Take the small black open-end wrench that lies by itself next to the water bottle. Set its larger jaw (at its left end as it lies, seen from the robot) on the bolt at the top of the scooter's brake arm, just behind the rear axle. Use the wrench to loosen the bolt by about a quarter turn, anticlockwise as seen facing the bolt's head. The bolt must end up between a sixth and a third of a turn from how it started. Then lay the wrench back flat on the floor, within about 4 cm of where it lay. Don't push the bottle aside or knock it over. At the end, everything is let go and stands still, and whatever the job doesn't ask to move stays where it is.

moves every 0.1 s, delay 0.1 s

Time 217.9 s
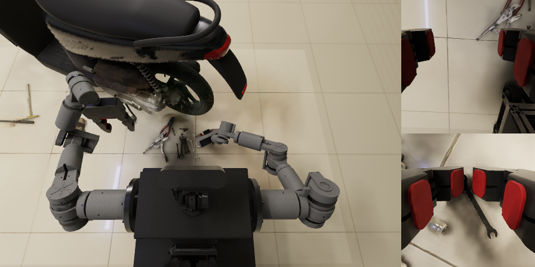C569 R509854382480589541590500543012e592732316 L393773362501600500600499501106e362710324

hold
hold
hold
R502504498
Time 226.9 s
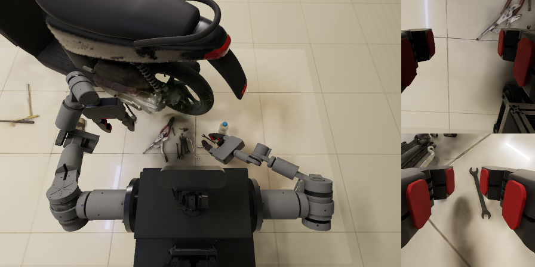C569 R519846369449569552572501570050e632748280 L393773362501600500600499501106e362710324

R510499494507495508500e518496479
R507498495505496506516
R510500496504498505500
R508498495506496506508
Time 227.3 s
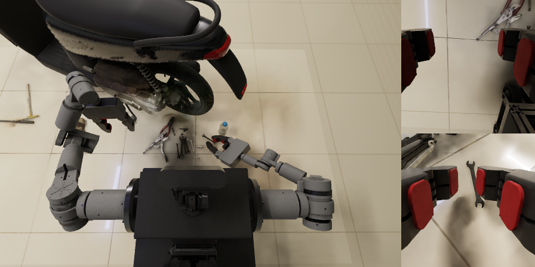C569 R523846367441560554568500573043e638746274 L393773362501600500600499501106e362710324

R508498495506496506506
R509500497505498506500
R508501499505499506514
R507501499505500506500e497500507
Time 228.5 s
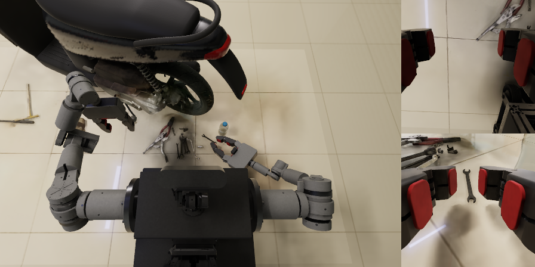C569 R530847366429537560565501576049e635747276 L393773362501600500600499501106e362710324

R503500500502500503500
R502499500502500502513
R500501500
R499503500
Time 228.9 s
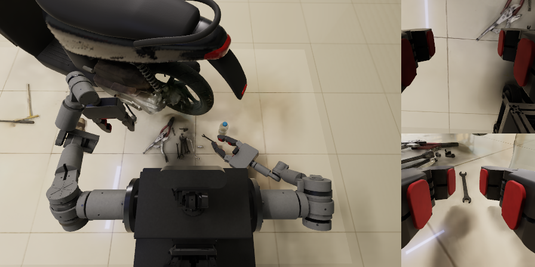C569 R532846367428532562565500576037e632749277 L393773362501600500600499501106e362710324

R499503500500500501516
R500503500
R499503499500500500505
R500503499500500500515
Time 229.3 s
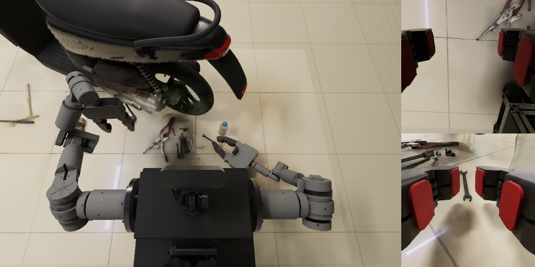C569 R532847367428532562565501576044e629750278 L393773362501600500600499501106e362710324

R500503500
R500503500500500500512
hold
hold
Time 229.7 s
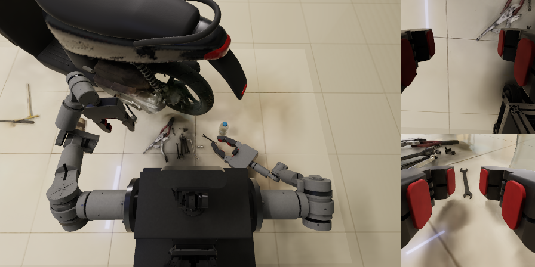C569 R532848367428532562565500576040e628750278 L393773362501600500600499501106e362710324

R499500500500500500514
hold
Re502498504
R500500500500500500516e502498504
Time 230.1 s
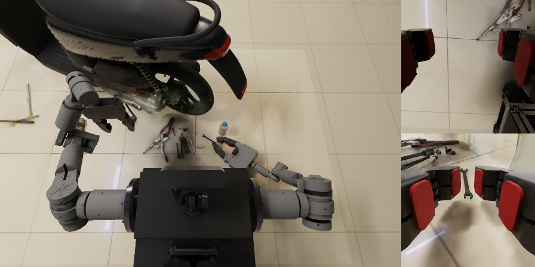C569 R531849366428532562565501576043e628750278 L393773362501600500600499501106e362710324

hold
R500500501500500500508
R500500500500500500506
hold
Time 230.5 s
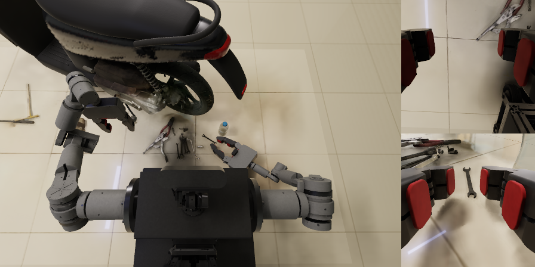C569 R531849366428532561565501576042e627750278 L393773362501600500600499501106e362710324

R500500500500500500514
hold
hold
R500500500500500500514
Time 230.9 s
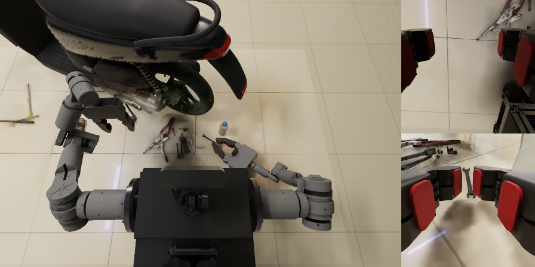C569 R531849366428532561565501576040e627750279 L393773362501600500600499501106e362710324

hold
hold
R500500500500500500515
hold
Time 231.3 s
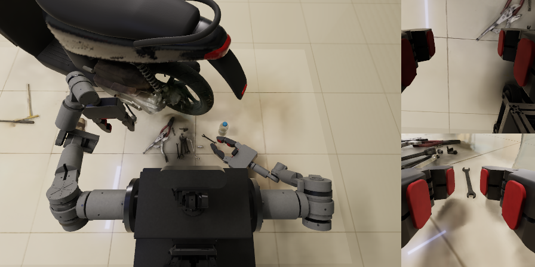C569 R531849366428532561565501576046e627750279 L393773362501600500600499501106e362710324

R500500500500500500508
R500500500500500500507
hold
R500500500500500500514
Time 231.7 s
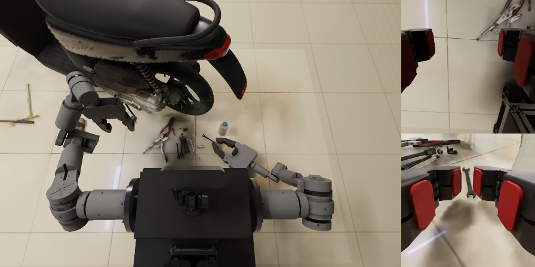C569 R531849366428532561565501576041e627750279 L393773362501600500600499501106e362710324

hold
hold
R500500500500500500519
hold
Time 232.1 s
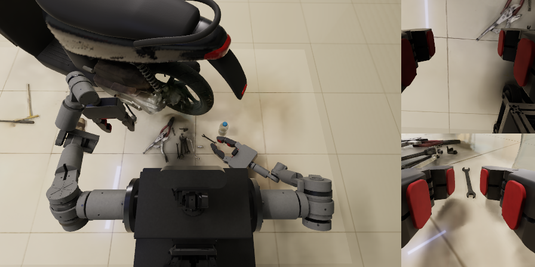C569 R531849366428532561565501576048e628750279 L393773362501600500600499501106e362710324

R500500500500500500506
R500500500500500500511
hold
R500500500500500500511
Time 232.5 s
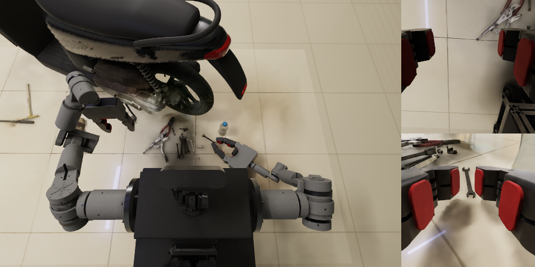C569 R531849366428532561565501576042e628750279 L393773362501600500600499501106e362710324

hold
hold
R500500500500500500514
hold
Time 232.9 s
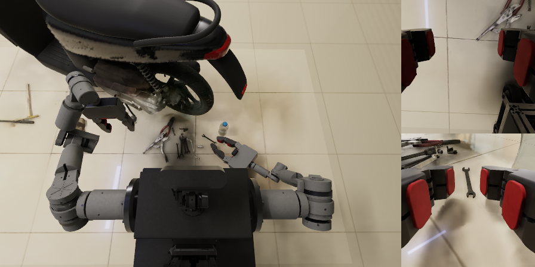C569 R531849366428532561565501576050e628750279 L393773362501600500600499501106e362710324

hold
R500500500500500500518
hold
R500500499500500500508
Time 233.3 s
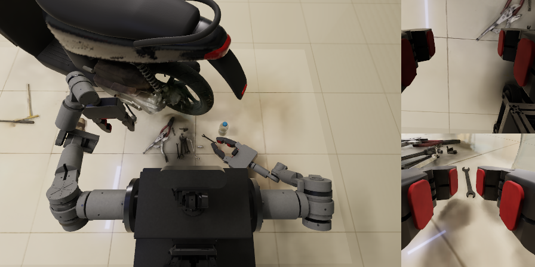C569 R531849366428532561565501576043e628750279 L393773362501600500600499501106e362710324

R500500500500500500507
hold
R500500500500500500514
hold
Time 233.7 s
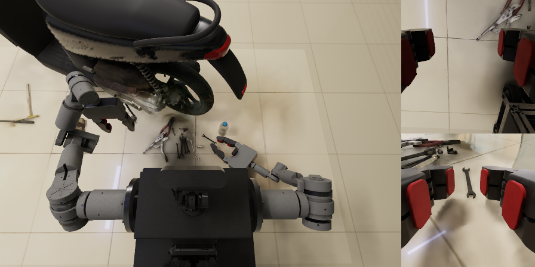C569 R531849366428532561565501576051e628750279 L393773362501600500600499501106e362710324

hold
R500500500500500500518
hold
R500500500500500500506
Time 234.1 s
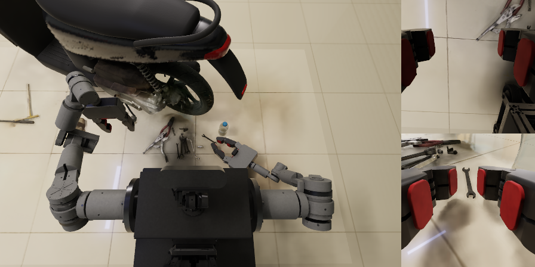C569 R531849366428532561565501576040e628750279 L393773362501600500600499501106e362710324

R500500500500500500514
hold
R500500500500500500512
hold
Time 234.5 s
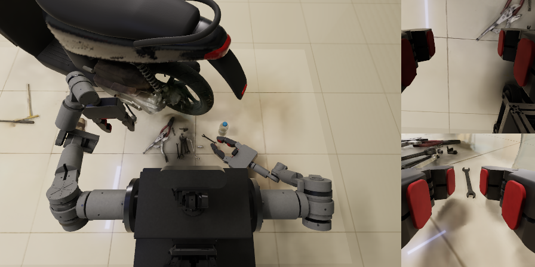C569 R531849366428532561565501576051e628750279 L393773362501600500600499501106e362710324

hold
R500501500500500500513
hold
hold
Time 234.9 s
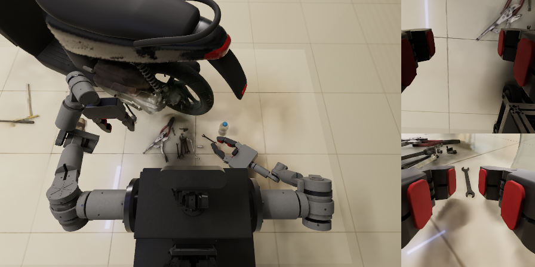C569 R532849366428532561565501576039e628750279 L393773362501600500600499501106e362710324

R500499500500500500517
hold
R500500500500500500507
R500500500500500500508
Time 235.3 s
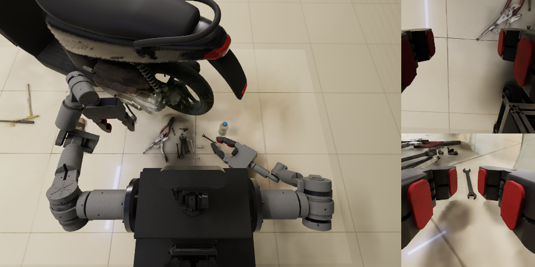C569 R531848366427532561565501576048e628750279 L393773362501600500600499501106e362710324

hold
R500500500500500500512
hold
hold
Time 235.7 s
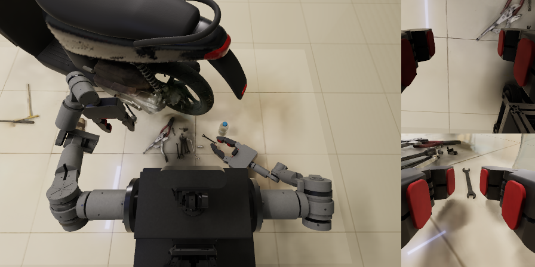C569 R531849366428532561565501576040e628750279 L393773362501600500600499501106e362710324

R500500500500500500514
hold
hold
R500500500500500500519
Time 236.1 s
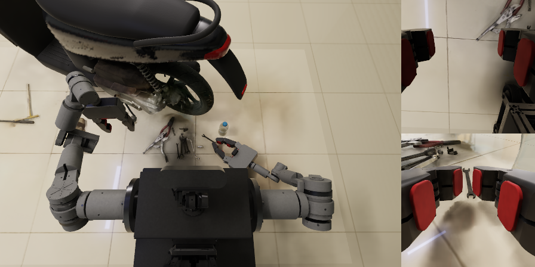C569 R531849366428532561565501576039e628750279 L393773362501600500600499501106e362710324

hold
R501500500500500500505
R501500500500500500511
hold
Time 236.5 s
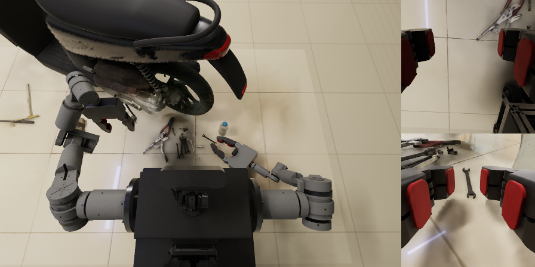C569 R531849366428532561565501576045e628750279 L393773362501600500600499501106e362710324

R499500500500500500509
R500500500500500500505
hold
R500501501500500500517
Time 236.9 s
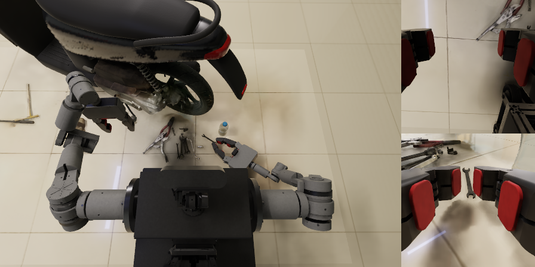C569 R531849366428532561565501576041e628750279 L393773362501600500600499501106e362710324

R499502502
R499502502
R499501503500500500516
R499501502
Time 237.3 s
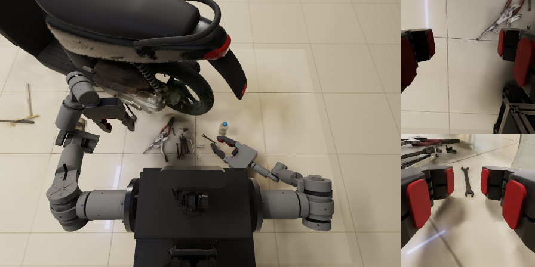C569 R531850367428532561565501576051e626751279 L393773362501600500600499501106e362710324

R499501502
R499502503500500500512
R499501503
R499501503500500500509
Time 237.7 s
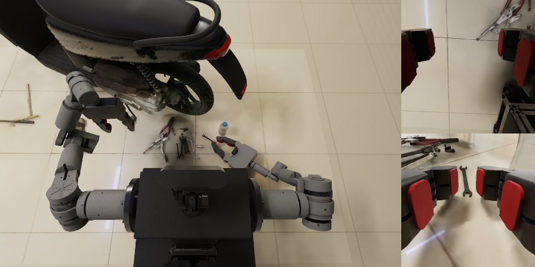C569 R531850368428532562565501576044e625751280 L393773362501600500600499501106e362710324

R499501502500500500506
R499501501
R500502500500500500514
hold
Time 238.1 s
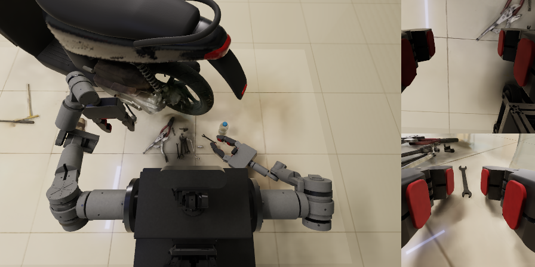C569 R531851368428532562565500576053e624751280 L393773362501600500600499501106e362710324

R499501500
R500502500499500500516
R500502501
R500502501500500500505
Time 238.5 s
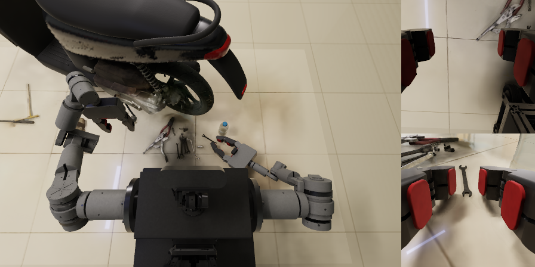C569 R531851368428532561565501576044e623751280 L393773362501600500600499501106e362710324

R500502500500500500511
R500502500
R500502500500500500510
R499502500500500500505
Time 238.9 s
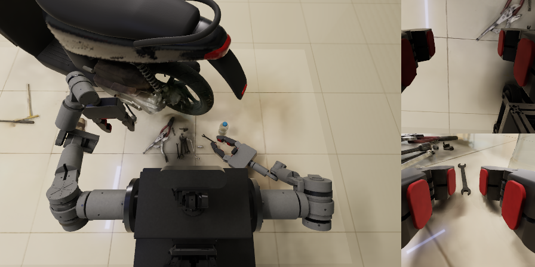C569 R531852369428533561565501576051e622752280 L393773362501600500600499501106e362710324

hold
R500501500500500500513
R500502500e491503501
R500502500e490503501
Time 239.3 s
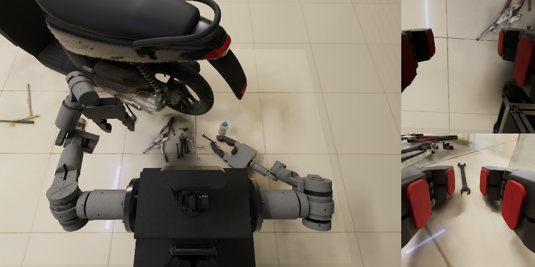C569 R531853369428533561565501576040e621752281 L393773362501600500600499501106e362710324

R500502500500500500515
R500502500e490503501
R500502500500500500505e489503501
R499502500500500500509e489503500
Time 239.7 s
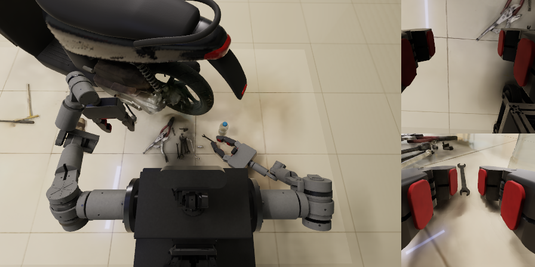C569 R531853369428532562565501576048e619753281 L393773362501600500600499501106e362710324

R499502500e488503500
R500503500500500500511e488503501
R500503500e487503501
R500503499
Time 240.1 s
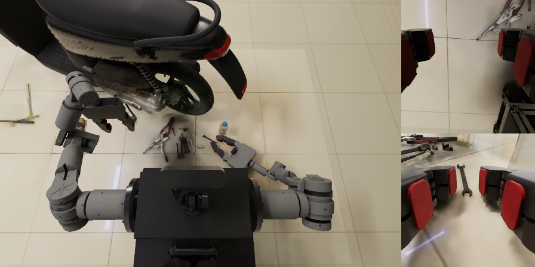C569 R531853370428531562565501576048e617753281 L393773362501600500600499501106e362710324

R500500500
R500500500500500500500
R502496503
R501498501500500500511
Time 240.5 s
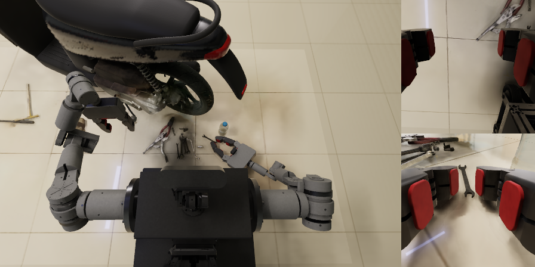C569 R530852369428531562565501576043e617753281 L393773362501600500600499501106e362710324

R501500500500500500505
hold
R500501500500500500514
hold
